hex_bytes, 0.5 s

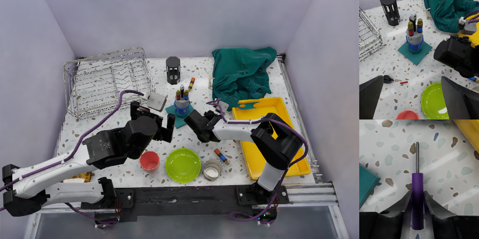R 139 922 487, 32 61 72, 89 7 -46, 17. L -68 664 375, 34 37 86, 93 1 -37, 85. Camera 961, 0 87 49, 100 0 0

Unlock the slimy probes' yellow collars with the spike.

78983283E7EA7EA7BDFFF800800800800800800000
